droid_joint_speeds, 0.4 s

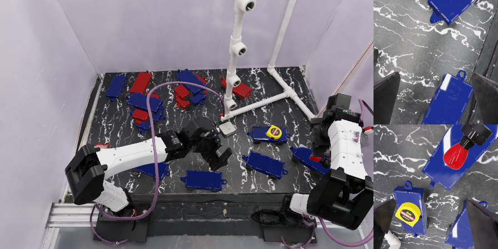R joints -22 74 62 -60 16 74, 245 -415 154, 17 -37 -91, -97 10 -22, 91. L joints -58 84 58 -13 10 0, 194 -55 161, 26 -75 -61, -91 -41 11, 92. Camera -175 15 939, 53 6 -84, 4 -100 -5

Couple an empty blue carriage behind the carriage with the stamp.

[-0.26, 0.01, -0.23, 0.18, -0.15, 0.55, 0.01, -0.13, 1.12, 1.19, -0.32, 0.51, 0.75, 0.00]
